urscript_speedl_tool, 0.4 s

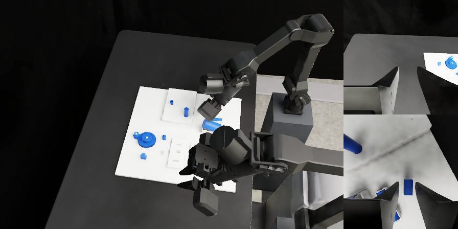R 147 1064 868, -27 94 21, 62 0 78, 24. L 29 812 445, -77 63 11, 13 -2 99, 27. Camera 1096, 0 79 62, 100 0 0

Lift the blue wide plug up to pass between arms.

speedl(in_tool([0.018, -0.002, 0.004, 0.01, -0.70, -0.01]), a=5) # right
rq_move(183) # right
speedl(in_tool([0.000, 0.000, 0.000, 0.00, 0.00, 0.00]), a=5) # left
rq_move(173) # left
